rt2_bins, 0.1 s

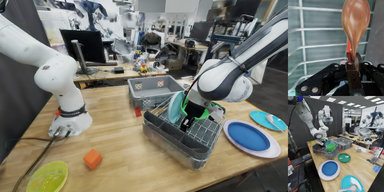R 478 299 92, -15 31 -94, -53 78 34, 9. Camera 187 577 536, 80 -24 -55, -27 -96 2

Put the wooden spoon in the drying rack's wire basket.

0 128 128 127 128 128 129 255
